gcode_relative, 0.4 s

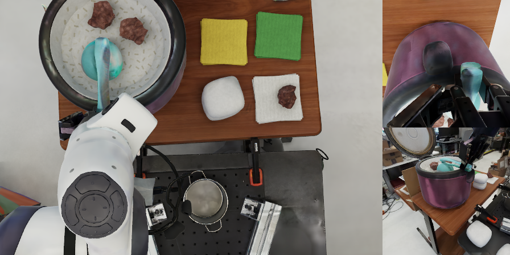R 408 186 221, 38 13 -92, -6 99 12, 25. Camera 328 50 1003, 7 -2 -100, 0 -100 2

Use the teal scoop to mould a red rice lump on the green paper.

G91 G1 X0.0 Y0.0 Z0.0 A0.0 B0.0 C0.2 S0.3
